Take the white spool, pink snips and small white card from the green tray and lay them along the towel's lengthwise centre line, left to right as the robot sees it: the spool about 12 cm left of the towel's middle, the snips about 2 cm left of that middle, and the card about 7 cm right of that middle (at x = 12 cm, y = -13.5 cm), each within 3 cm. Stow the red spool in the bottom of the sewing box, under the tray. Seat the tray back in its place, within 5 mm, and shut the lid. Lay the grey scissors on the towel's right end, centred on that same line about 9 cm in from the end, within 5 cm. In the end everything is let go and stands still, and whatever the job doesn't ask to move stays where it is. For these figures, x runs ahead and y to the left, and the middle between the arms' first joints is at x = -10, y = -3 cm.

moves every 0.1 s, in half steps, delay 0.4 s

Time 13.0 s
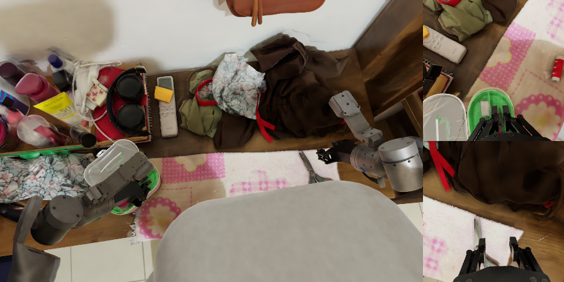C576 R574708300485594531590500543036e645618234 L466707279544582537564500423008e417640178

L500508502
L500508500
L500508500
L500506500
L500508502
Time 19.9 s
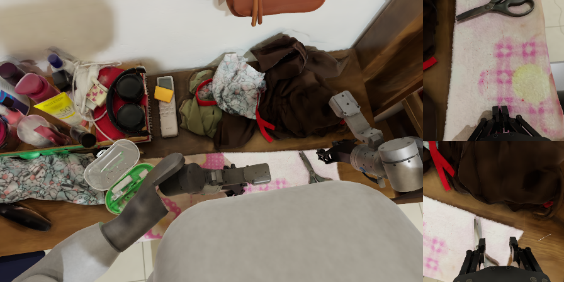C576 R574708300485594531590500543036e645618234 L526725279557582507513500401005e427663223

L451428501500498500521
L424426497502500500511
L406428497
L408428495
L411432498
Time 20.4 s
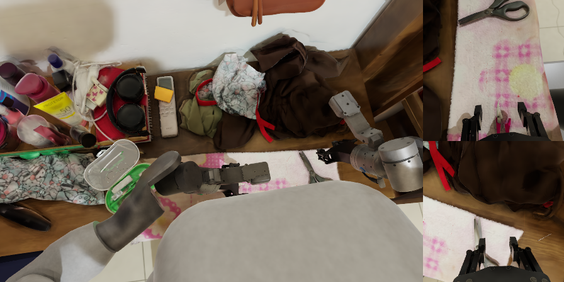C576 R574708300485594531590500543036e645618234 L522715278558582506513499401063e422660223

L413436498
L448462499
L482488501
L503498496
hold
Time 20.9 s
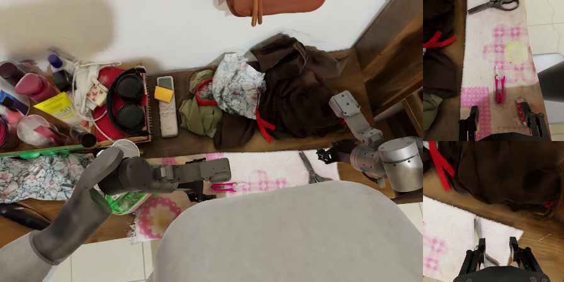C576 R574708300485594531590500543036e645618234 L500698277558581507513499401065e408647217

hold
Le500498502
L502500498502506502500e497494508
L500502500507514505500e491488519
L498502502511522508500e488482529
L494506501513528510500e485474534
L488510502516532514500e482468540
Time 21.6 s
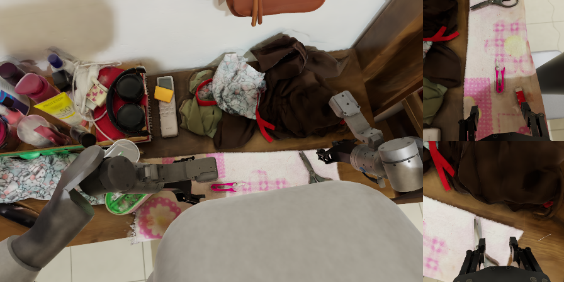C576 R574708300485594531590500543036e645618234 L498696277557582507512500401065e404641216

L476514501516534518500e480460540
L464516499515536520500e480454540
L451518501515538522500e479448535
L439520502514538526500e479444531
L427520504512536528500e482440526
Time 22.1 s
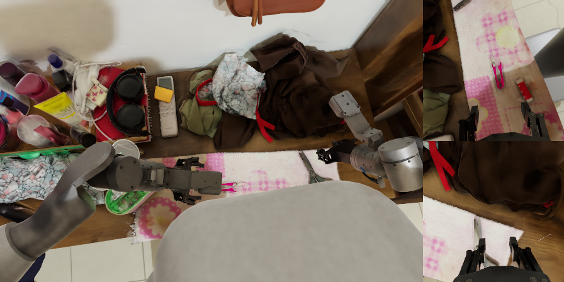C576 R574708300485594531590500543036e645618234 L496698276550587503485512402065e401635224

L417518502510532528500e484440516
L408516505508530529500e485442508
L407512503506528529500e488444502
L408508505506524527500e488448496
L411504504503520525500e489454490
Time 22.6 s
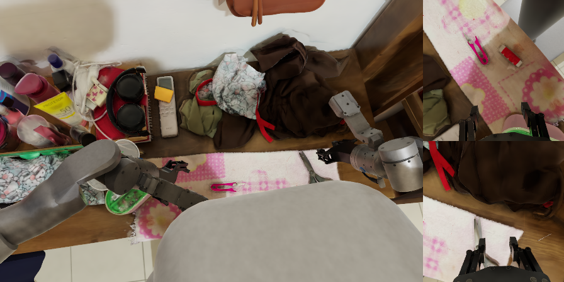C576 R574708300485594531590500543036e645618234 L480703276530595500451516415065e396622231

L419502501501516520500e492462487
L429500502501512518500e494468485
L441500500500508514500e496476487
L460498500501506510500e497482490
L474498500501504506500e499490492
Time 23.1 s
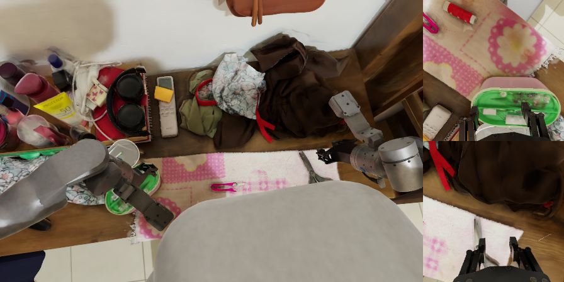C576 R574708300485594531590500543036e645618234 L459705276508600499431505428065e393611230

L490500501e499496496
hold
hold
hold
hold
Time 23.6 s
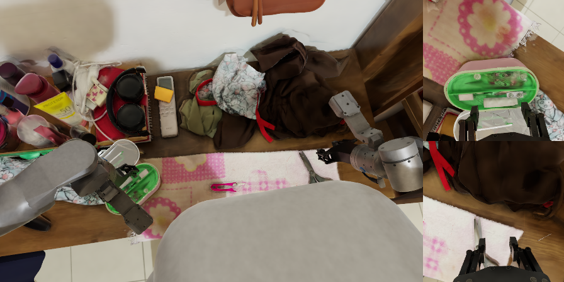C576 R574708300485594531590500543036e645618234 L449705275500600499427500432065e393606228

L500502500
L500506500
L498510500
L498512498
L500510498
L500510498
L500510500
L498510498
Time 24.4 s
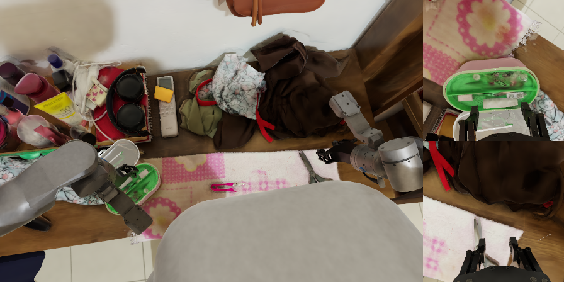C576 R574708300485594531590500543036e645618234 L449706275500600500427500432065e393606228

L500508498
L500510498e502492512
L500510500e502492514
L498508502
L498508502
